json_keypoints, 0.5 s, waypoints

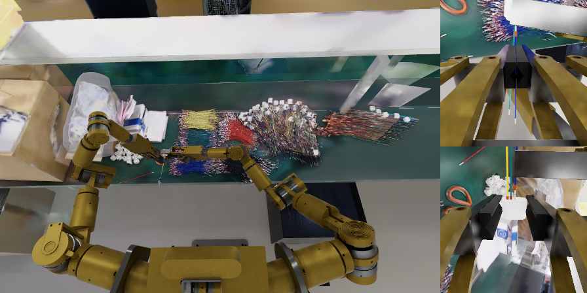R 483 238 191, 19 91 -37, 2 37 93, 28. L 442 254 201, -3 -37 -93, -4 -93 37, 1. Camera -14 -48 1226, 46 2 -89, -1 -100 -2
{"right": {"points": [460.4, 129.2, 235.3, 482.6, 229.2, 168.2, 483.6, 247.3, 213.0]}, "left": {"points": [445.5, 298.9, 312.8, 441.8, 244.8, 205.2, 442.7, 263.8, 197.6]}}

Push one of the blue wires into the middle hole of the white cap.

{"right": {"points": [459.5, 130.1, 237.0, 482.1, 235.5, 183.4, 482.6, 243.0, 201.9]}, "left": {"points": [450.2, 298.0, 312.6, 447.0, 244.6, 204.7, 447.8, 263.2, 197.4]}}
